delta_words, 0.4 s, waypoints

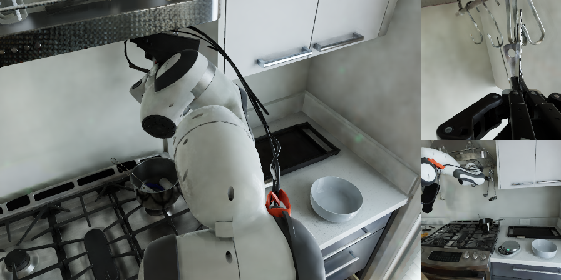R -100 415 888, 0 -4 100, 98 20 1, 3. Camera 1035, 0 64 76, 100 0 0

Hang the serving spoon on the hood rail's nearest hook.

R right 8 near 3 tipaway 0 close 3
